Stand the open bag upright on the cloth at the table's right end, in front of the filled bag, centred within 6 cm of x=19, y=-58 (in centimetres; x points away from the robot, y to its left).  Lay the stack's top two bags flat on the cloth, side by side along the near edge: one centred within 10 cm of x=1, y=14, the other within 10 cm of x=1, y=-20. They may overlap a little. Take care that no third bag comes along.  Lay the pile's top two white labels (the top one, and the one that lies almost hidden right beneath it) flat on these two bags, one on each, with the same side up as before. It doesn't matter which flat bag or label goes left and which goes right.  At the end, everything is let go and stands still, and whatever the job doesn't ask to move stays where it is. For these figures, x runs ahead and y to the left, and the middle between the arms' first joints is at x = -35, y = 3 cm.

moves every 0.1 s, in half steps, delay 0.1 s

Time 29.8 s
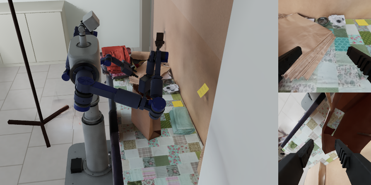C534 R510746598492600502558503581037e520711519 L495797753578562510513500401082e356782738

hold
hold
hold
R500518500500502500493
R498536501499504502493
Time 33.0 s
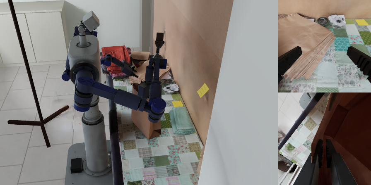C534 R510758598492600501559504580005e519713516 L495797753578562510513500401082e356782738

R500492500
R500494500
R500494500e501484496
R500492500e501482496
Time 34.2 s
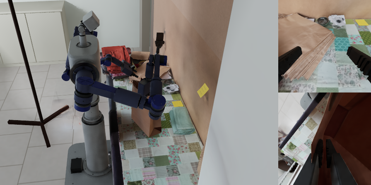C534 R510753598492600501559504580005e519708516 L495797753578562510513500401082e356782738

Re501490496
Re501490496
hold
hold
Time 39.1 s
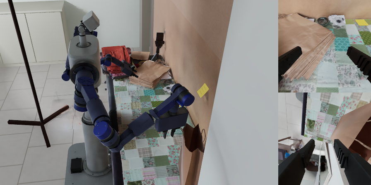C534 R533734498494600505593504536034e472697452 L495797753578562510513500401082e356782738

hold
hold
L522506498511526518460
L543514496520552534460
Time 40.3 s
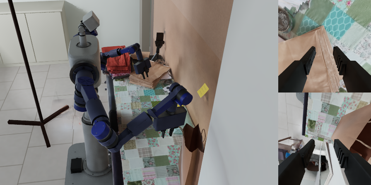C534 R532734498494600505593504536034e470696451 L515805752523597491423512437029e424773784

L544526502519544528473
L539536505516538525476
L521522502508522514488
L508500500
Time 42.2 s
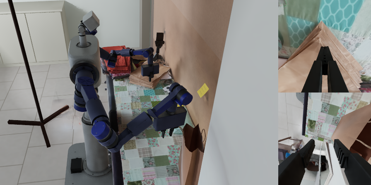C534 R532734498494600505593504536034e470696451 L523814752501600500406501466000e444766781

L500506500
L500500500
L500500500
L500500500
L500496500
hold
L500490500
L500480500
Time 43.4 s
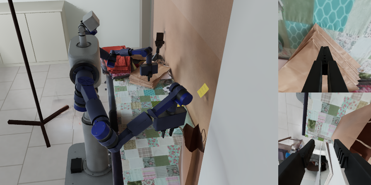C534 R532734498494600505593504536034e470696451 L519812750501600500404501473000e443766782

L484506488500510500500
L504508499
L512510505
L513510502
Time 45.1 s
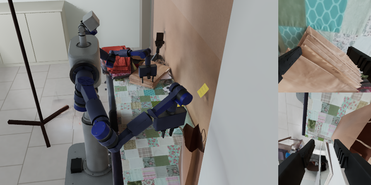C534 R532734498494600505593504536034e470696451 L517814749501600500402501479081e441767782

hold
L509500504
L520500505
L524500503
L524500503
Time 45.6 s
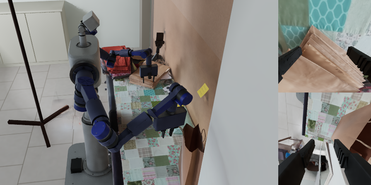C534 R532734498494600505593504536034e470696451 L520814750501600501402501479081e443766782

L534500509499500502500
L546500516499498504500
L529498508
L508498500
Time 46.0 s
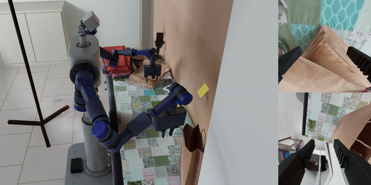C534 R532734498494600505593504536034e470696451 L527815752499600500402499478081e448764780

hold
hold
L500484500505496494485
L500466500508490491485
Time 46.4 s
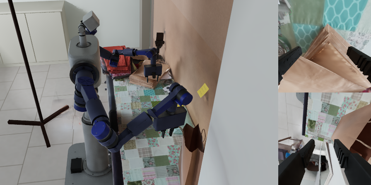C534 R532734498494600505593504536034e470696451 L528814752500600501403500478078e449764779

L510470499522472475476
L523480500536456460481
L522490498542452457474
L522490498542452457481
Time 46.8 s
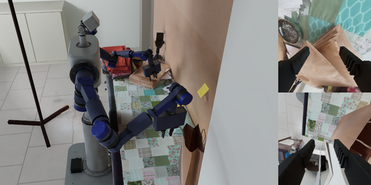C534 R532734498494600505593504536034e470696451 L531808753518596523414526456049e447767777

L520496496540454457486
L520500496540454457493
L520506496538456460500
L519510494539456462500
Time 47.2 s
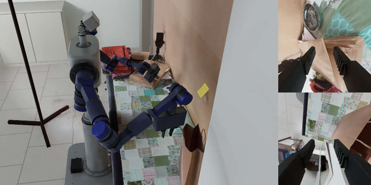C534 R532734498494600505593504536034e470696451 L536807752532575558448565445032e449772765

L517512495539456462500
L517510493538456460500
L510504493520476477500
L505500494505496496500
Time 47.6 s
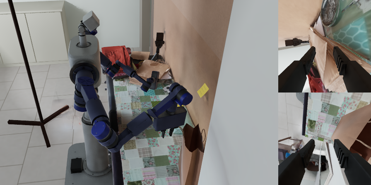C534 R532734498494600505593504536034e470696451 L539810751526548584486588454031e454774749

hold
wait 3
L501510512
L503520526500502500500
L508520533
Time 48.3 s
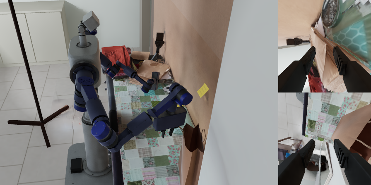C534 R532734498494600505593504536034e470696451 L540811752526547584487588455031e455773748

L508516535500502500500
L511510536
L511506536
L511506536
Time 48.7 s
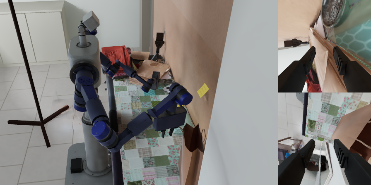C534 R532734498494600505593504536034e470696451 L542814760527547584486588455031e453774752

L511506538
L507498523500500500491
L502490508500500500491
L501478502508500498491
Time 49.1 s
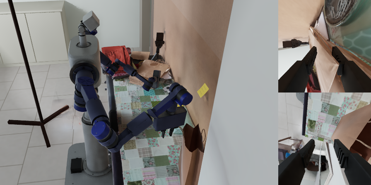C534 R532734498494600505593504536034e470696451 L543815766527547584486589456025e453773755

L499468502515500496494
L499464504517500495492
L499464504517500495494
L501464504517500493493
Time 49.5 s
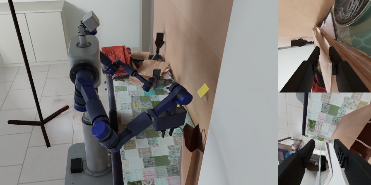C534 R532734498494600505593504536034e470696451 L543808766529537588489593464016e454772755

L501464502517500493494
L499464502519500494495
L499464504519500494500
L501480502510500497493
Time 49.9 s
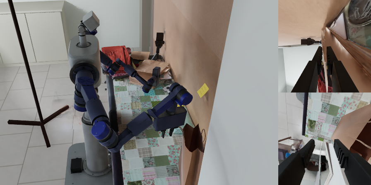C534 R532734498494600505593504536034e470696451 L543800766530524592493597477007e455772755

L500496500502500499494
hold
hold
hold
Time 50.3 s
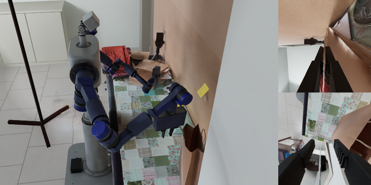C534 R532734498494600505593504536034e470696451 L543799767531521593494598480003e455771755

L500480500
L500460500
L502472501
L501492502
hold
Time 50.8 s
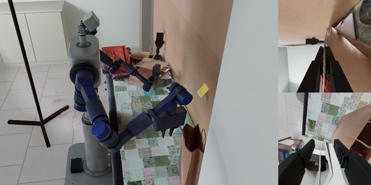C534 R532734498494600505593504536034e470696451 L543794767530521593494598480003e456770756

hold
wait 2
L460488470500516500498
L418476441500532500498
L399480433500538500498
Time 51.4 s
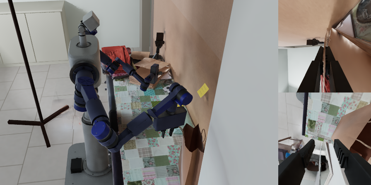C534 R532734498494600505593504536034e470696451 L538791762538521590493598480003e451772760

L402480435498538501498
L406484429498542501498
L409488424500546500498e412518540
L411496417501552502498e408512543
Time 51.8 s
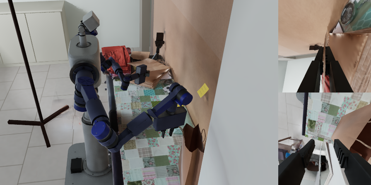C534 R532734498494600505593504536034e470696451 L518787747563521574487598483003e435776771

L414502411501556502498
L421506408500558500498
L428508404500562500498
L437510398500562500498
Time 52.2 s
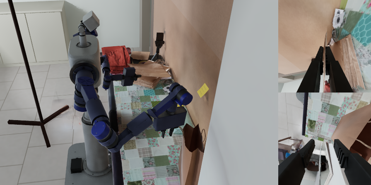C534 R532734498494600505593504536034e470696451 L501787727589521541481598490003e420775782

L444510393501560502498
L454506386500560500498e478476538
L461506382500560500498e489476532
L465508381502558499498
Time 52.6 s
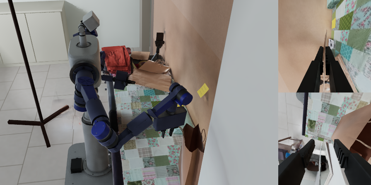C534 R532734498494600505593504536034e470696451 L490789703598522498478598499003e415769791

L470508382502558499498
L475508380500558500498
L479508379500558500498
L482512380499556498498e548486499
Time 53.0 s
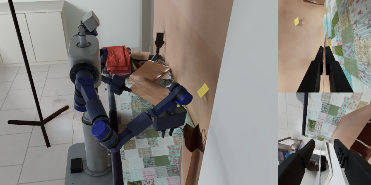C534 R532734498494600505593504536034e470696451 L483791677587522456480598509003e421765795

L486514379499556498498e555490488
L489516378500556500498
L494514379499554498498
L494518379501552498498
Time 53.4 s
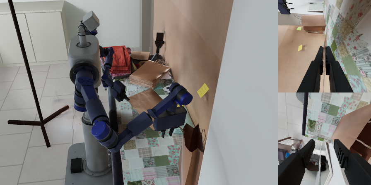C534 R532734498494600505593504536034e470696451 L480794651562521424486598516003e435762791

L494520381502552499498
L497532397501540502498e558510435
L501544412504530499498e537522433
L499544448511516503514
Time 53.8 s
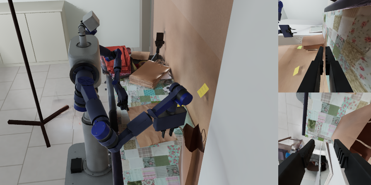C534 R532734498494600505593504536034e470696451 L479801628534523409491597521003e451761780

L502536479520504503507
L502536491521500508500
L504534493521500508500
L506534492521500506508
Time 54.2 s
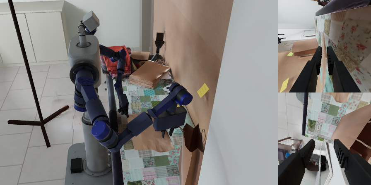C534 R532734498494600505593504536034e470696451 L479810623529537412489593535009e462757771

L504536493521500506508
L504536493521500508509
L504534491523500508505
L504534491523500506508
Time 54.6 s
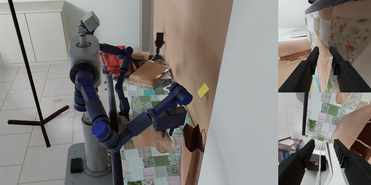C534 R532734498494600505593504536034e470696451 L480818622526552419483585549020e476747760

L504534491521502506506e542454438
L503520495511502503500
hold
hold
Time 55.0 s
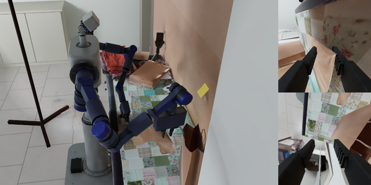C534 R532734498494600505593504536034e470696451 L480823620524561425481579558027e484739750

hold
hold
L491492528500498500500
L484486553
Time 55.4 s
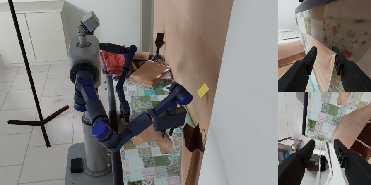C534 R532734498494600505593504536034e470696451 L480823621524561425481579558027e483740752

L494466564492476494500
L504446565484456488500
L508432569479440485500
L519422572476428482500
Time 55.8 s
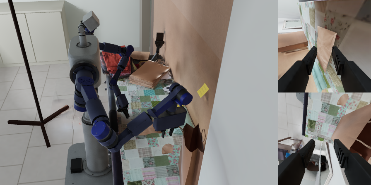C534 R532734498494600505593504536034e470696451 L480814634545553428475585547027e474747764

L522432577479424485473e388618501
L526442582482422489473e393610477
L534462594488422495486
L539472599494422500500
